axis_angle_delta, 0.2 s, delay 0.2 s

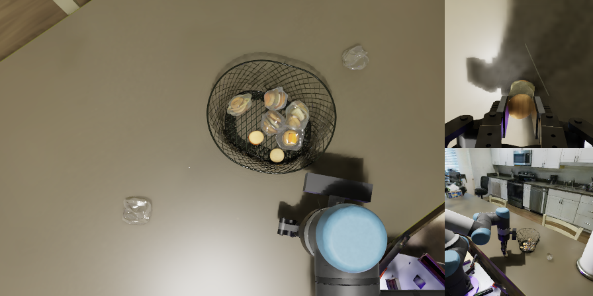R 313 -56 46, 0 0 -100, -71 -71 1, 22. Camera 412 60 1004, 10 -7 -99, -57 -82 0

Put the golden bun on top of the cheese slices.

position: 0.2 -0.2 -0.6; gripper: 2.1
